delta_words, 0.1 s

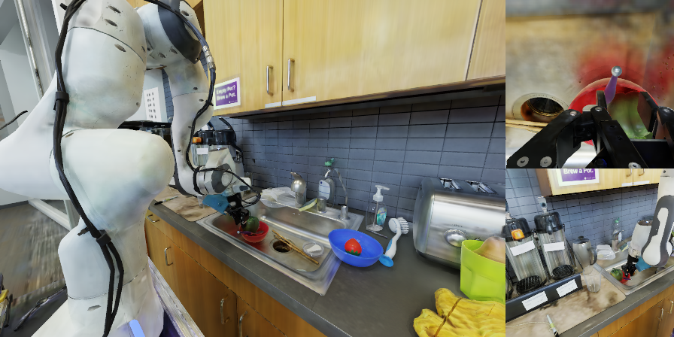R -62 380 696, 19 96 21, -71 -1 71, 36. Camera 367, 0 19 98, 100 2 0

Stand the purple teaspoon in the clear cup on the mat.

R right 7 down 36 away 2 tipaway 3 ccw 1 tipright 4 close 1
